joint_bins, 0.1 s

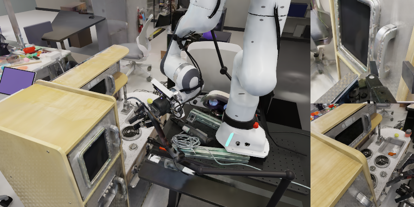R joints 16 2 -5 -168 132 113 7, 376 235 341, 53 81 -25, 84 -55 3, 36. Camera 47 764 857, 34 -76 -56, -91 -41 0

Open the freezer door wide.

128 128 129 128 130 128 129 103
